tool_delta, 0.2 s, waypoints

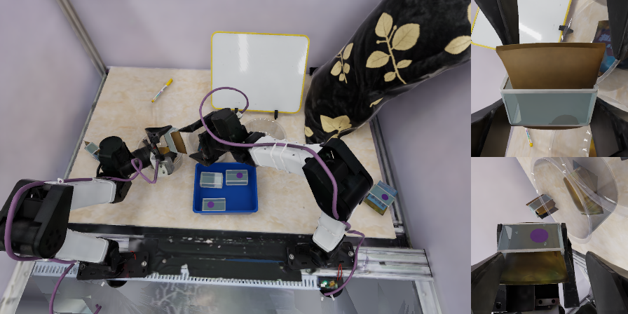R -145 709 448, -69 55 47, 27 80 -53, 86. L -198 716 462, 82 12 56, 23 82 -52, 74. Camera 864, 0 87 49, 100 0 0

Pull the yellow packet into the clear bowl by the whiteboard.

R495487500504501499501 L500500500500500500459
